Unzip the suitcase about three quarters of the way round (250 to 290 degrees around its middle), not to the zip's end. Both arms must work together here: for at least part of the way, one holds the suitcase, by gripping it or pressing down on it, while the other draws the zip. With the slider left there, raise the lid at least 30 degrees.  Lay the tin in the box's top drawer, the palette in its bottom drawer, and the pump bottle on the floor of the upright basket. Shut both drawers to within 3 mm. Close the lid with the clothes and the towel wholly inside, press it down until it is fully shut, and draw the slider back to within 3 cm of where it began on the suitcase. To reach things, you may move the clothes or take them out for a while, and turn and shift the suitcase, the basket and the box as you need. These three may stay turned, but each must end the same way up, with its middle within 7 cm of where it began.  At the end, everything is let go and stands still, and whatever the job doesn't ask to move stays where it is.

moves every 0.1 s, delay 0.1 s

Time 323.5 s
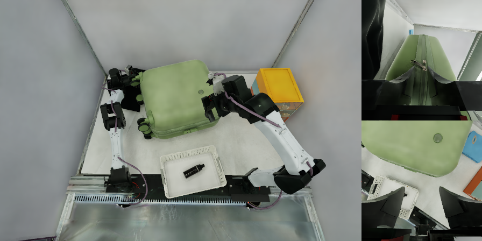C560 R532661354459569559582500557083 L443710447591503542499400509030

R499494496503500501500 L462493486503494503500
R496503502 L469492487502495503500
R495503503 L466488481503494504500
R495502503 L466489476503493504500
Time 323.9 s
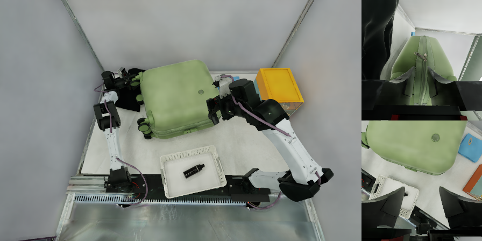C560 R534658351458566562583500556083 L433710444588504548501400508030

R495502503 L466491471502492504500
R495501502 L473491479502494504500
R497499502 L475492482503493505512
R498498502 L479494483502493505512
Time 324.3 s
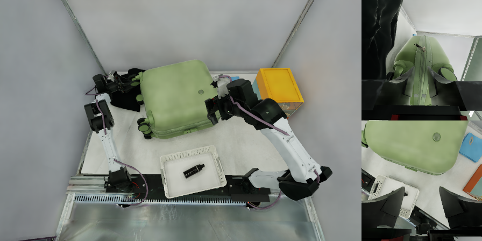C560 R533660352459567562583499556083 L423708437584506554503400506031

R499497502 L481497481500493504509
R499497501 L486497488500494503500
R500497501 L486496491499492504521
R500498501 L485497492498491504521
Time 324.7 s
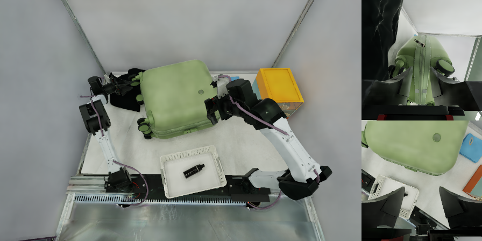C560 R533659352459567562583499556083 L420707432582508557506400505044

R500498500 L486498491497490504516
L488497494498492504500
L490497494498492504522
L491499494498492504522
